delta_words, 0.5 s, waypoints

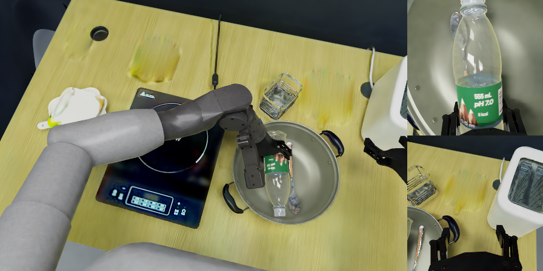R 411 675 241, -3 58 81, 100 -2 5, 72. L 196 835 252, 51 84 -18, -85 52 2, 58. Camera 884, 0 93 36, 100 0 0

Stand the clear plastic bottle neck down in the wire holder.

L right 1 up 105 away 2 tipaway 0 close 5
